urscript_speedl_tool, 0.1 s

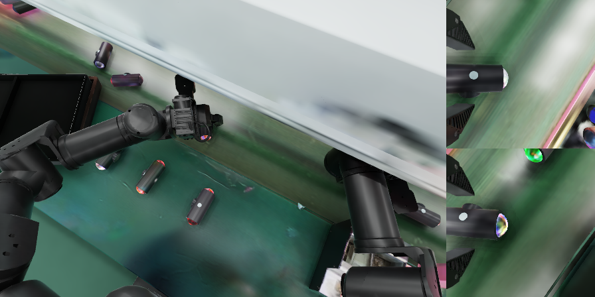R 404 747 238, 18 98 10, -97 19 -12, 75. L -65 745 421, 7 93 36, 99 -11 7, 76. Camera 780, 0 91 41, 100 0 0

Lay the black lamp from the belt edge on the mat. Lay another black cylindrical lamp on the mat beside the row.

speedl(in_tool([0.000, 0.001, 0.031, 0.00, 0.00, 0.00]), a=5) # right
rq_move(76) # right
speedl(in_tool([-0.016, 0.009, 0.032, -0.02, -0.02, 0.00]), a=5) # left
rq_move(75) # left
